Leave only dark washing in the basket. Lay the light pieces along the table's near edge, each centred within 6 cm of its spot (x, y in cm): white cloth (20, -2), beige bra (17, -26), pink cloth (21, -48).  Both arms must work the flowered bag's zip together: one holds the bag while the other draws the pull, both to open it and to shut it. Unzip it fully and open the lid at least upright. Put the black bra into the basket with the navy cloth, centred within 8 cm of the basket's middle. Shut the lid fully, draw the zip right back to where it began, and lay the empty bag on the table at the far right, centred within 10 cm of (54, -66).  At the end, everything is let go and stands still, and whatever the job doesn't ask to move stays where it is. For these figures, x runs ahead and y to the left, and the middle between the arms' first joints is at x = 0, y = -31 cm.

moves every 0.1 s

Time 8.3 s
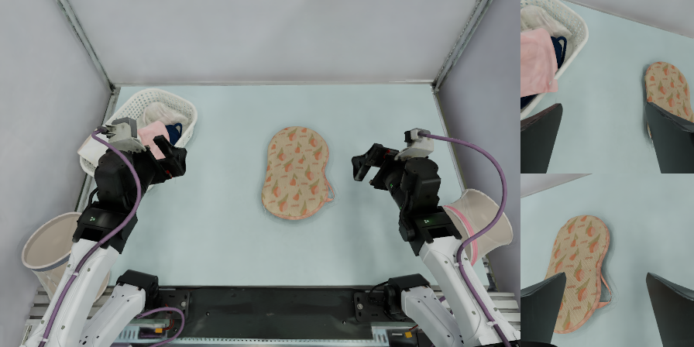C560 R563691368486531594594534502088 L439676365512528595594466498088

R497506504499494497460 L510508503499507503460
R494511508498489494460 L520516507498515507460
R492516511497484491460 L528524510498521510460
R491516514498481490460 L534527512498526511460
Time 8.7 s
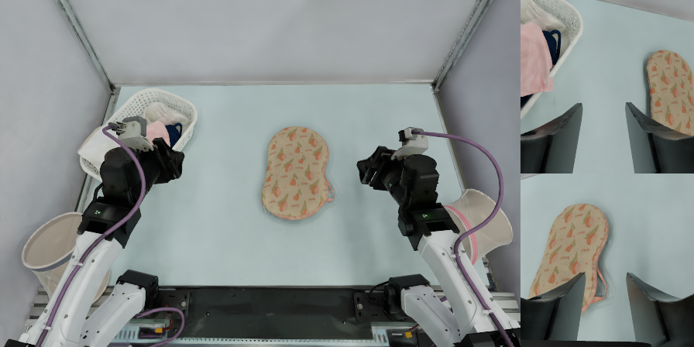C560 R562697369480539590595530508037 L442681367519534592595471491038

R489510515500479490460 L538525511500528511460
R487503516503478490471 L540520511502530511470
R486497518505477490493 L540516511504530510492
R486493521506476490500 L539516511504530510500
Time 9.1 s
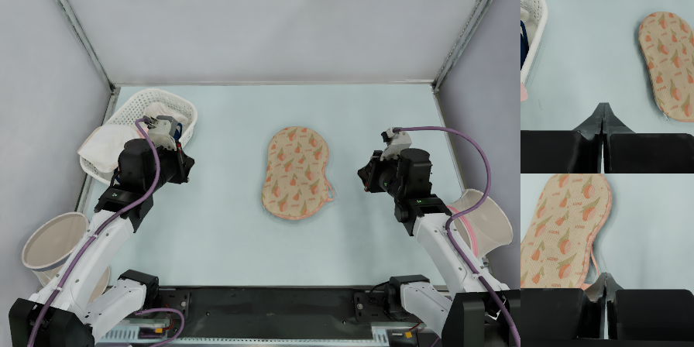C560 R559707371468549581594524523000 L452692371537543582593479469000

R488489523507477491500 L539516511504530510500
R488488524507477491500 L540514511504531510500
R488491523507477491500 L540510512505531509500
R488494522506477490500 L540505514507531508500
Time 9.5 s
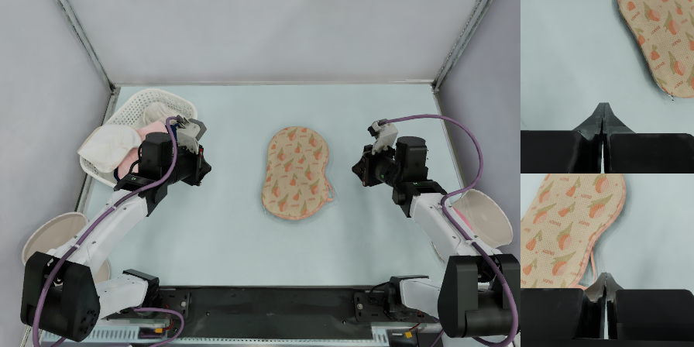C560 R556710376456553573589517542000 L461703373552553567583486447000

R489498520504477490500 L540503515508531508500
R490501518502477490500 L540504514507531508500
R489503517501477491500 L540506514506531508500
R489505515501477491500 L539509512504531508500
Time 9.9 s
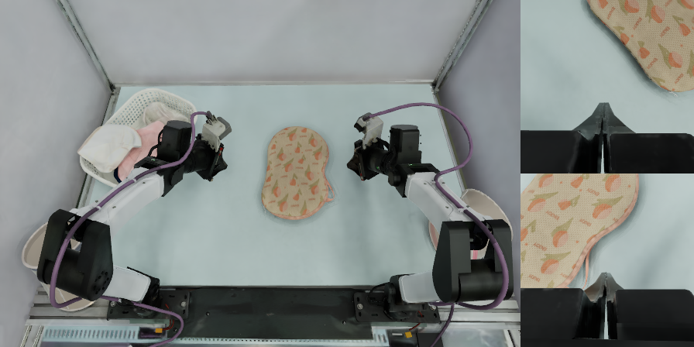C560 R554714381448559562581510558000 L472709378563558552567493426000

R489506514500477491500 L538514509502531508500
R488506513500476491500 L536517506501531509500
R489505512500477492500 L534517503500529508500
R489504510500479493500 L530514501500526507500
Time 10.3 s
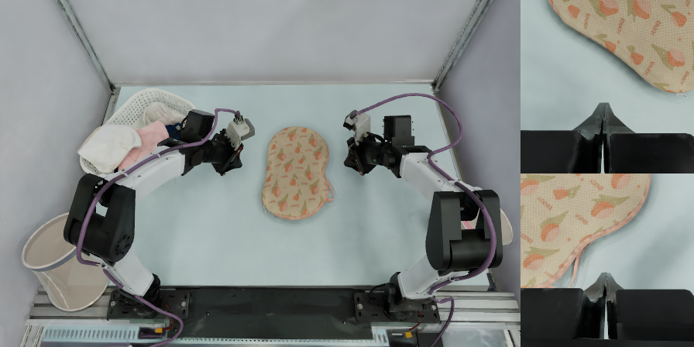C560 R553719386444566551570505571000 L481716382568565535547498412000

R488503506500481494500 L525511499499523506500
R489499504500486497500 L518505497499517503500
R489497503500488498500 L515503496499515502500
R490496504500489499500 L513502494499513501500
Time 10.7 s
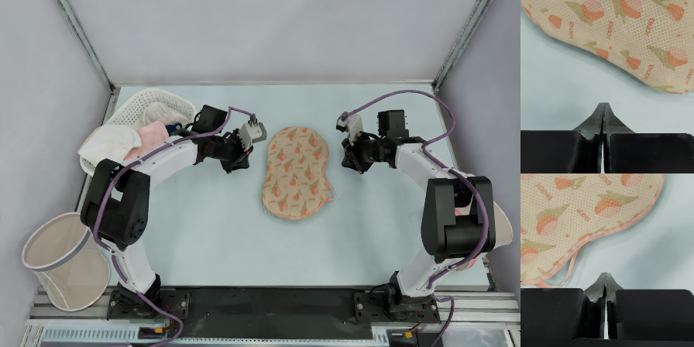C560 R552722387443570543562502579000 L486719384568569525534500406000

R490495505500490499500 L515502496499513501500
R490495505500491499500 L515502496498512501500
R491495504500491500500 L514502496498511501500
R491495504500492500500 L513501496498511500500
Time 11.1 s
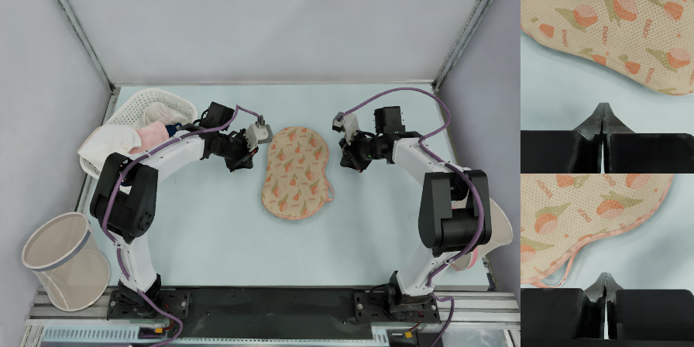C560 R551723388442572539557501582000 L488721385567571519527501404000

R491496505500492500500 L513501495498510500500
R491495504500493500500 L512500495498509500500
R491494503500494501500 L510499494498508499500
R492492502501495502500 L508497493498506498500
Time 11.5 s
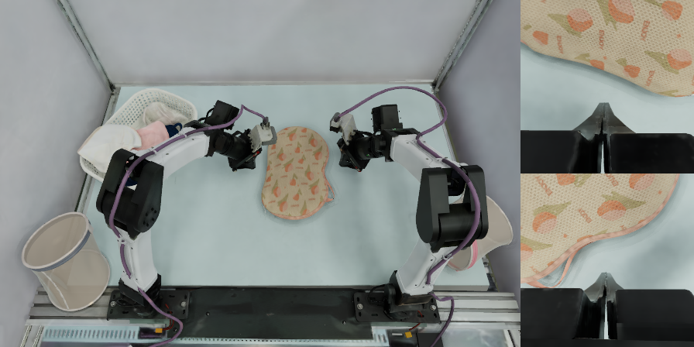C560 R551724388442573536554501584000 L490723385567573516522501402000

R493491502501496502500 L506496494498505498500
R493491503501496502500 L507495494498504497500
R493491503501497502500 L507495495498504497500
R493492503501497502500 L506495496498503497500
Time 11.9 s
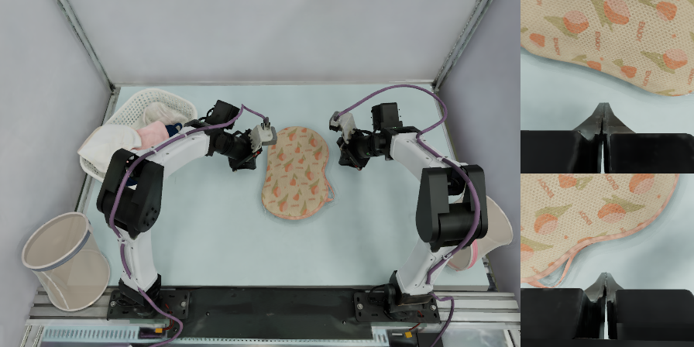C560 R550723389441573536552500585000 L490722384568572514520500402000

R495495501500498502500 L505497496499503498500
R497499499 L503499497
L501501498
hold
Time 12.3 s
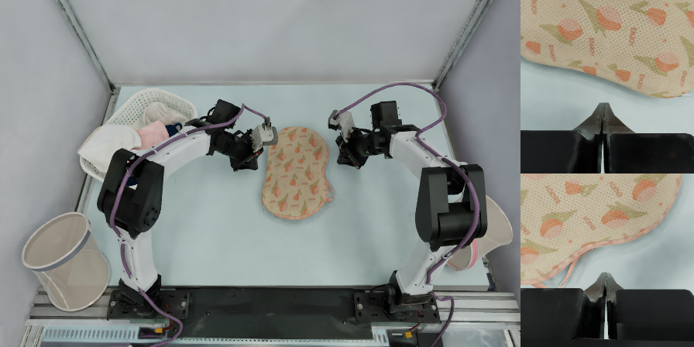C560 R549722389440572534551501586000 L492722383569571511517499402000

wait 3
R498513502 L498513502
R496525503 L498526502
R492535504 L499536503
R490542502 L499543501
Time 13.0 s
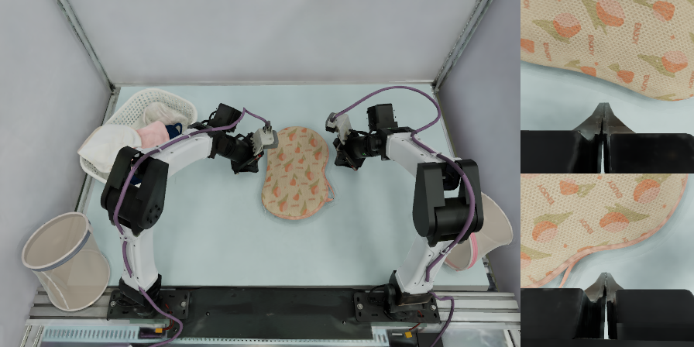C560 R547727390439572533550502587000 L492728383569572510517498402000

R487536501 L505535501
R486527503 L511524502
R483514505502502500500 L519511502503499499500
R482508505503503499500 L523505500
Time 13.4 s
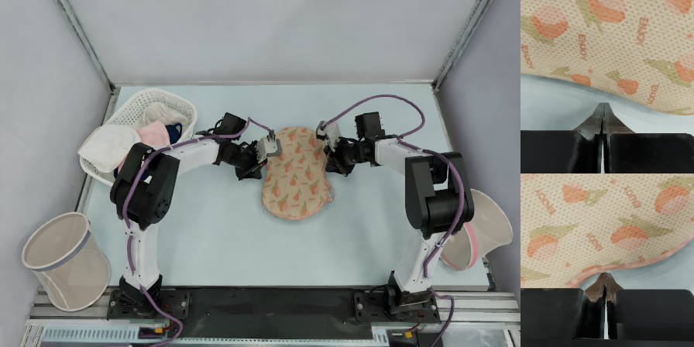C560 R542734390438571532548503588000 L494735383569572509516498401000

R492507500501503499500 L519504496
R502507497501504498500 L513503496501496501500
R513507490500503498500 L511501492501495500500
R517507483 L516501485502496500500
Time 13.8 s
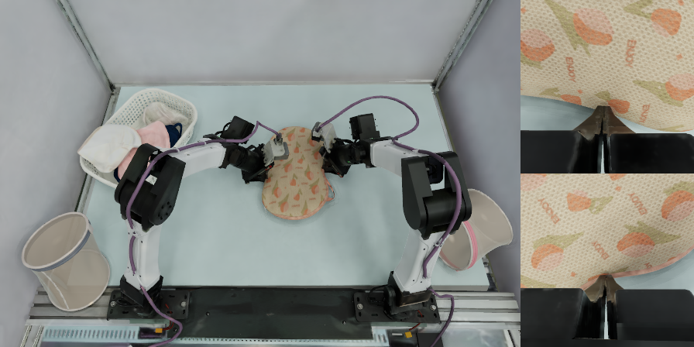C560 R540736389438572532548502588000 L499736381568572509516497401000

R521504479500500499500 L520500477502497499500
R521498479 L522496475502496499500
R520492480503498501500 L521490478504495498500
R500500500500500500500 L500500500500500500500
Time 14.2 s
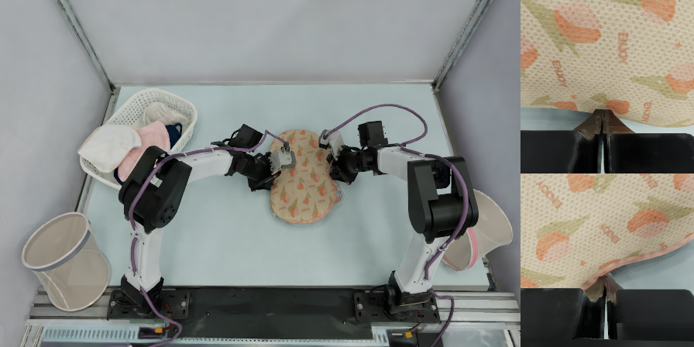C560 R545737384439572531548503588000 L504738375568573507514496401000

R500500500500500500500 L500500500
R498501502 L496500506
L495500506
L496500504
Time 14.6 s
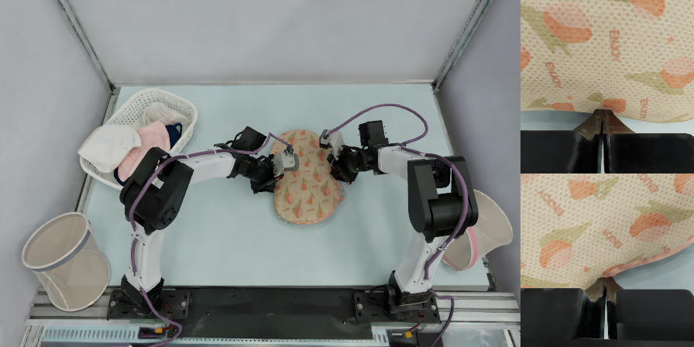C560 R545737385438572531547503588000 L505739374568573505513495401000

L496499504
L496499504
R500498500 L498497505
R499497500 L500495505
R497496500 L502492505
R497496500 L502494504
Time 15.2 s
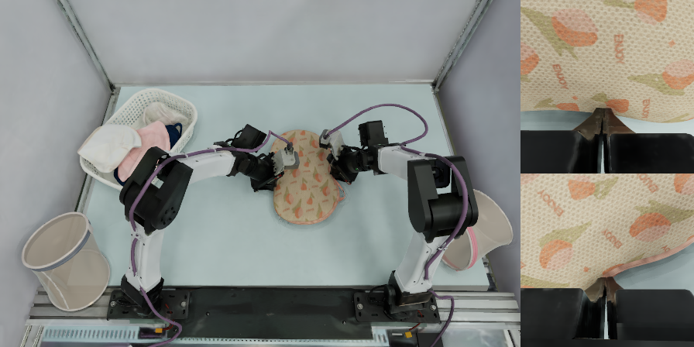C560 R545737385438573531548503588000 L505737375568573505513495401000

R497495500 L503495502
R497494500 L505493502
R496493500 L507491503
R496492500 L508491503
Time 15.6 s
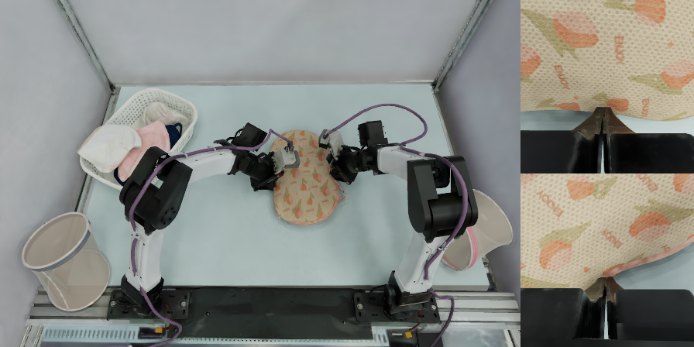C560 R544737385439573531548503588000 L505737374567574504513494401000

R498492498 L509492502
R500492496 L509494500502498498500
R501492495 L510494499502498498500
R502492493 L512495497503498498500
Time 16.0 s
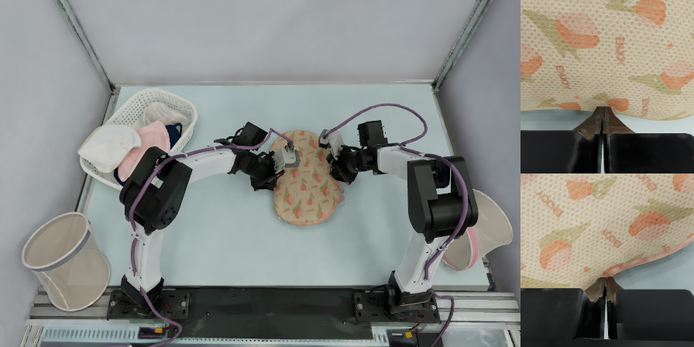C560 R545737385439573531548503588000 L505736374567574504514493401000

R504493491501499500500 L513495495503498498500
R505494488 L514495494504498498500
R505496487 L514494494504499498500
R504497485 L513494494504498498500
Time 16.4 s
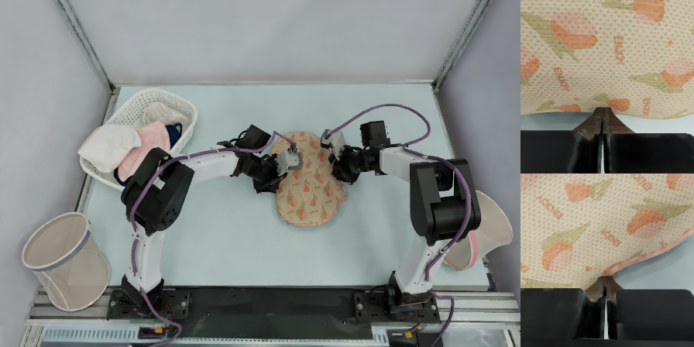C560 R546736384440573532549502587000 L507737372567574504514492401000

R504497485 L512492494504498498500
R504497484500498501500 L512492494505498497500
R504497485 L512491495505498497500
R504498484500497501500 L512490495505498497500
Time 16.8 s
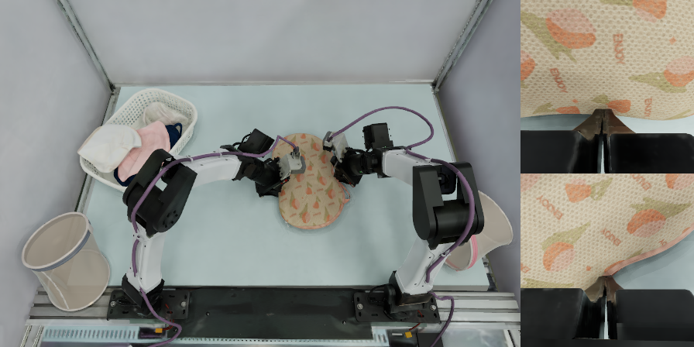C560 R547736382440573532548501587000 L508738370566575503514492401000

R504498484499497502500 L513487495506497497500
R504498483499497502500 L513487495506497497500
R503498483499497502500 L512486495506497497500
R502498482499497502500 L512485496506497496500
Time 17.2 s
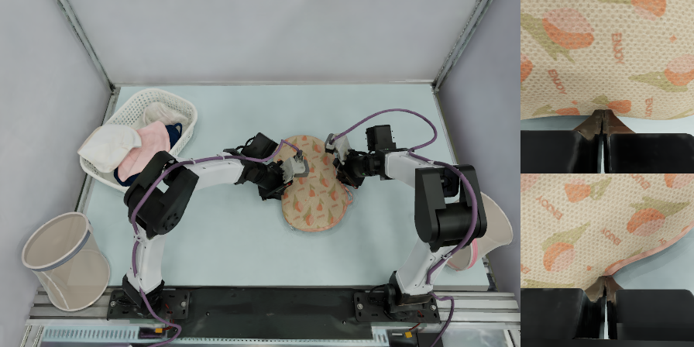C560 R549736381440573533548499588000 L510739367566575504515492401000

R502498481498497503500 L512486496506497496500
R503498481498497503500 L512485496506497496500
R502498482498497503500 L511485496506497497500
R502498482498497503500 L511486496506497497500
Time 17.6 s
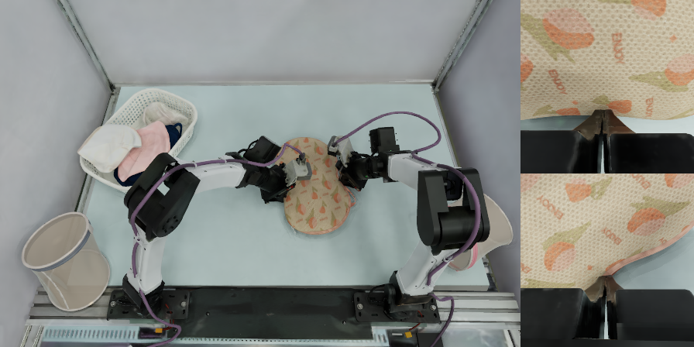C560 R551736379440574532547499588000 L512739365566575505515493401000

R502498482499497503500 L511485496506497497500
R502498481499497503500 L511485495506497496500
R502499481498497503500 L511485496506497496500
R502499482498497503500 L511486496506497496500
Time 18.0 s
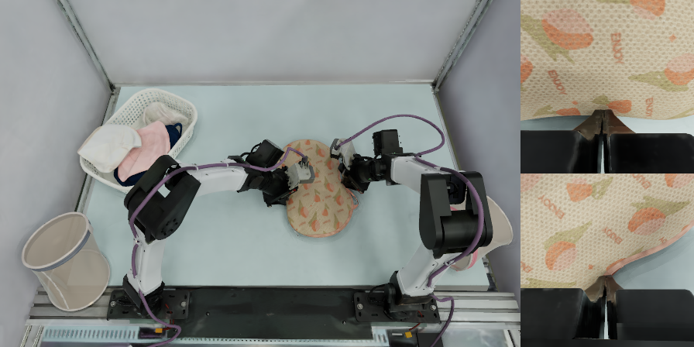C560 R552735377440573532546499589000 L513739363566575505516493401000

R502499482498498503500 L511485496506496496500
R502499481498498503500 L511485496506496496500
R502499481498498503500 L511485496505497496500
R502499482498497503500 L511485496505497496500
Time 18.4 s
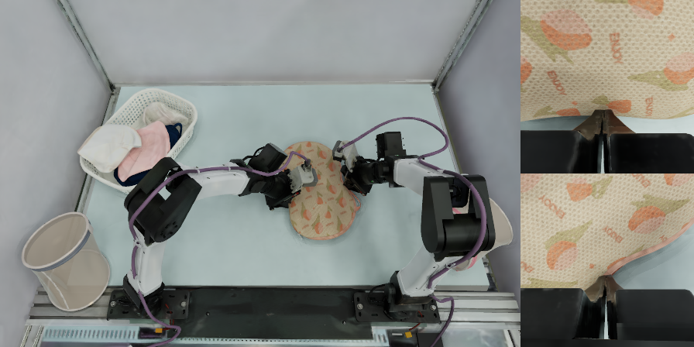C560 R554735375440573532546499589000 L515739361566575506516493402000

R502499481498497503500 L511485497505497496500
R503500481498497503500 L511485497506496496500
R502500481498498503500 L510485497506496496500
R502500481498498503500 L511485496506496496500
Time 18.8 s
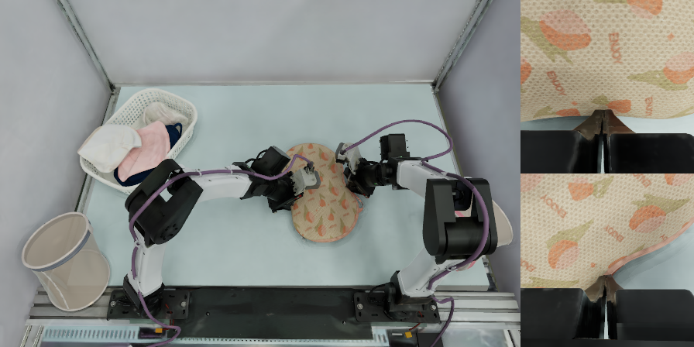C560 R555735373439573532545498589000 L517739359566575506517494402000

R502500480498498503500 L511485496506496496500
R503500480498497503500 L511485496506496496500
R502500481498497503500 L510485497506496496500
R502500481497497503500 L510485497506496496500
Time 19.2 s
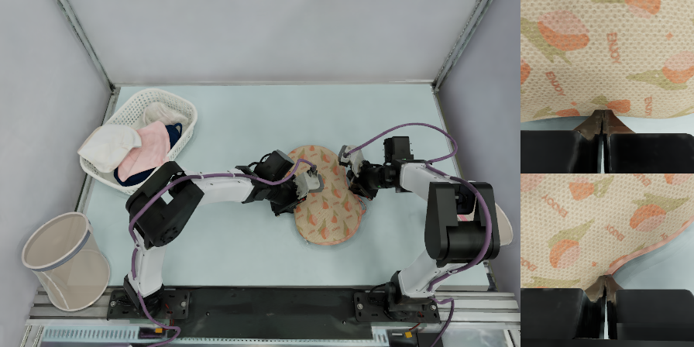C560 R557735372439573532544498590000 L518739357566575507517494402000

R502501480497498503500 L510485497506496496500
R502501479497498503500 L510485496505496496500
R502501480497498503500 L510485496505496496500
R502501480497498503500 L510485496505496496500
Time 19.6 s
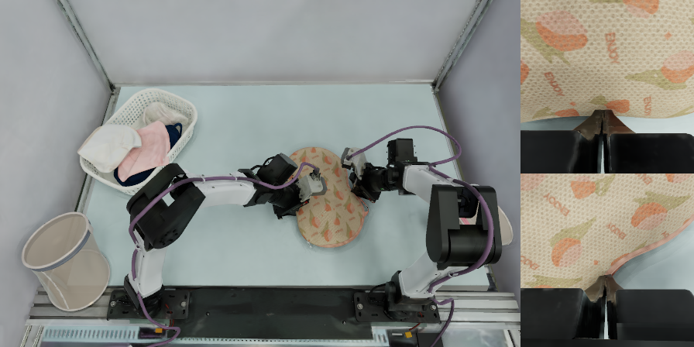C560 R558735370439573531544498590000 L520739355565575508518495402000

R502501480497497503500 L510486497506496496500
R502501479498498503500 L510486496506496495500
R501501480498498503500 L509486497506496495500
R501502480497498503500 L509485497505496495500
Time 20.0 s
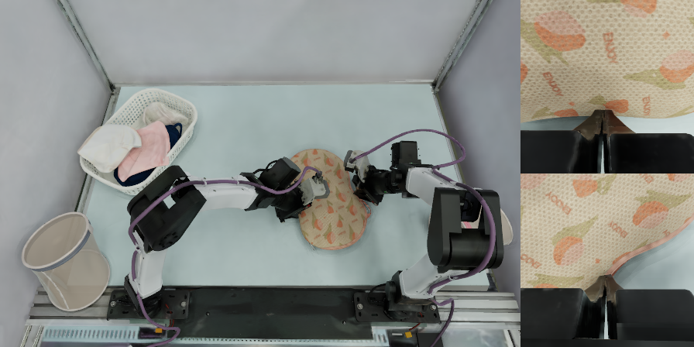C560 R560735368439572531543497590000 L521739353566575509518496402000

R501501481497498503500 L509485497505496496500
R500502482497498503500 L508486499505496496500
R499502484497498503500 L507485501505496496500
R497502485497498503500 L505485502505497496500
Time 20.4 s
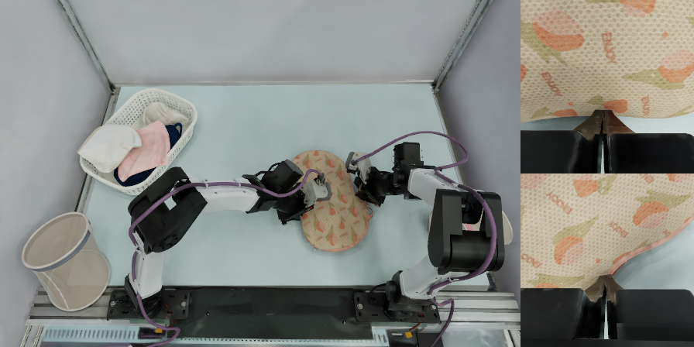C560 R561734367438572531542497591000 L523739351565575509519496402000

R497502486497499503500 L505485503505497496500
R497502486496499503500 L505485503505497496500
R497502486496499503500 L505485504505497496500
R497502487497499503500 L505486504505497496500
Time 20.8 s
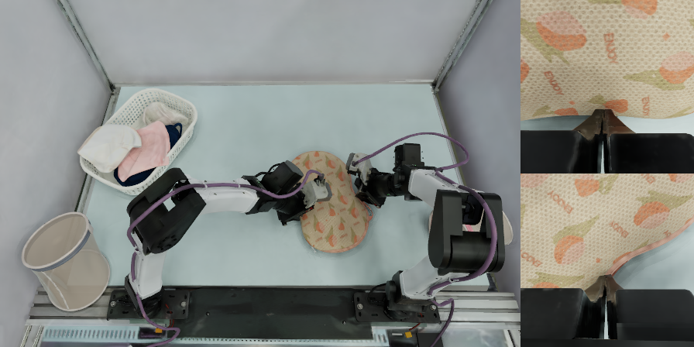C560 R561735366438572531542498591000 L522738351565575510520496402000

R497501490497499502500 L505487505504498495500
R496501492498499502500 L505490505503499496500
R497500496 L505494504502499497500
R497500498 L505496504502500497500
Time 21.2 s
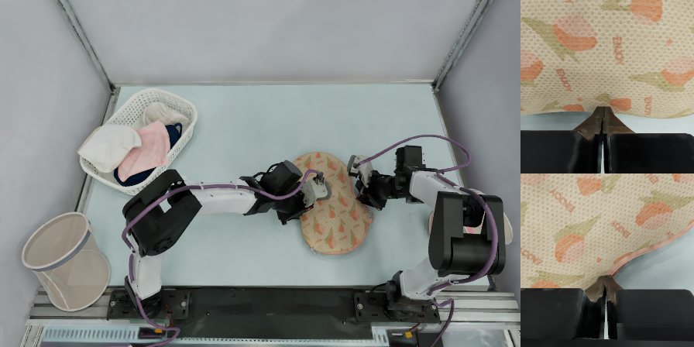C560 R561735364437572530542499591000 L522736351566574513522498402000

R497500498 L505496504502500497500
R497500499 L505496503502501498500
R497500499 L505496503
R497500499 L504496503
R497500499 L504496503
R498500499 L504496503
R498500499 L504497502
R498500499 L504497502
R498500499 L504497502
R498500499 L504497502
R501500500500500500500 L498498503500500499500
R504499500500501500500 L493500503500499500500
R510497502 L487498502
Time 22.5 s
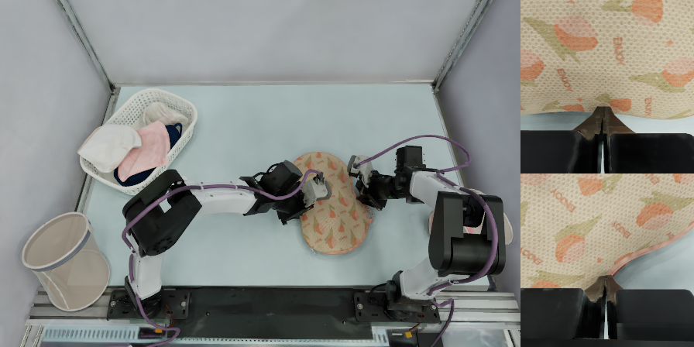C560 R561735364437572530542499591000 L523736352567573514522499402000

R515495503 L483496499
R519475505500502498500 L480475498499500498500
R523456509500504496500 L479457497498499497500
R523449515500510491528 L488462498497499492540
